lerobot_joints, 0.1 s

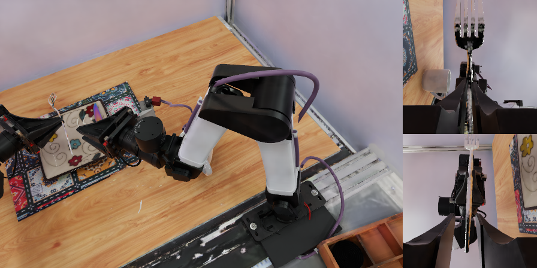R joints 48 104 34 70 17 90, 328 33 165, 86 51 -3, -2 -2 -100, 28. L joints -7 117 51 63 59 -90, 404 94 155, 41 -91 -3, 7 0 100, 7. Camera -147 -38 721, 51 -23 -83, -46 -89 -4
{"right_j1.pos": 48.1, "right_j2.pos": 104.4, "right_j3.pos": 33.9, "right_j4.pos": 69.5, "right_j5.pos": 16.9, "right_j6.pos": 89.9, "right_grip.pos": 33, "left_j1.pos": -6.6, "left_j2.pos": 117.3, "left_j3.pos": 51.0, "left_j4.pos": 62.9, "left_j5.pos": 59.2, "left_j6.pos": -90.5, "left_grip.pos": 8}

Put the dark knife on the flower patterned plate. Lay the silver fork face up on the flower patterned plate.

{"right_j1.pos": 48.1, "right_j2.pos": 104.4, "right_j3.pos": 34.0, "right_j4.pos": 69.6, "right_j5.pos": 16.4, "right_j6.pos": 89.6, "right_grip.pos": 34, "left_j1.pos": -6.4, "left_j2.pos": 116.5, "left_j3.pos": 52.0, "left_j4.pos": 63.3, "left_j5.pos": 59.4, "left_j6.pos": -89.8, "left_grip.pos": 0}
